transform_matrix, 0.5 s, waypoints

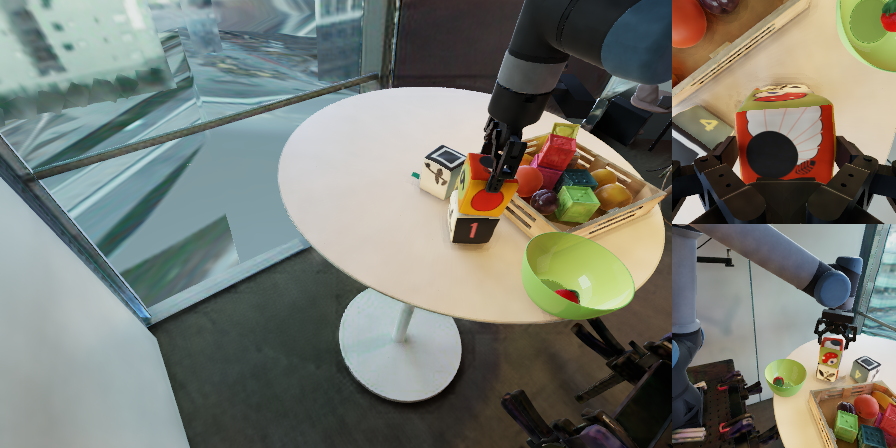R 557 -26 153, -1 0 -100, -72 69 1, 85. Camera 320 451 501, 58 -38 -72, -55 -84 0
matrix: -0.693 -0.721 -0.008 0.557 -0.721 0.693 0.004 -0.026 0.003 0.008 -1.000 0.153; gripper: 0.085

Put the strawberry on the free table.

matrix: -0.693 -0.721 -0.004 0.558 -0.721 0.693 0.003 -0.026 0.001 0.005 -1.000 0.193
